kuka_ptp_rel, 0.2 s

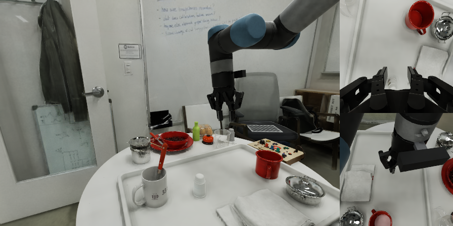R joints -192 -59 90 -114 -94 67, 629 -13 248, -15 -3 -99, -97 -19 15, 37. Camera 223 434 414, 85 -46 -25, -48 -88 -3

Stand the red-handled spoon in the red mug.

PTP_REL {A1 9.73, A2 4.21, A3 -3.32, A4 -5.19, A5 1.86, A6 1.98}
GRIP(37.1)
